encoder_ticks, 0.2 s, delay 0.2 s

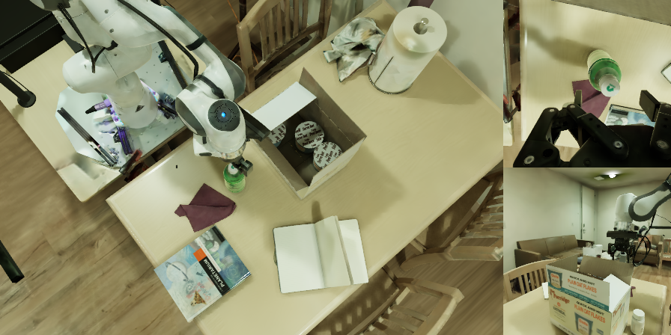R joints -8 -17 21 -143 8 127 88, 426 96 240, 0 0 -100, 99 17 0, 78. Camera 737 -87 1401, -22 18 -96, 64 77 0
1954,1856,2282,417,2137,3498,3050,78

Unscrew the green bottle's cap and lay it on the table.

1950,1895,2288,399,2129,3553,3049,64
